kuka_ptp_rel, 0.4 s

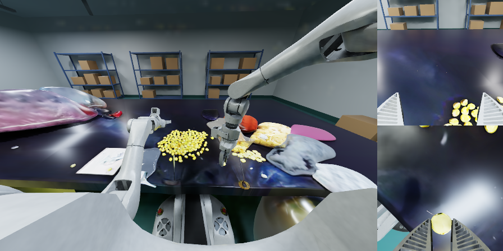R joints 45 -27 -147 -104 127 -52 -4, 187 -176 89, 0 0 -100, 70 -71 0, 30. L joints 63 1 0 -108 0 62 -1, 521 230 189, 92 -1 -40, -1 -100 -1, 119. Base. Camera -244 24 566, 88 -1 -48, -1 -100 -1

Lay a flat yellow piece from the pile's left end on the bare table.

R: PTP_REL {A1 -5.37, A2 -0.44, A3 0.97, A4 -0.38, A5 -1.28, A6 3.02, A7 -3.31}
R: GRIP(28.3)
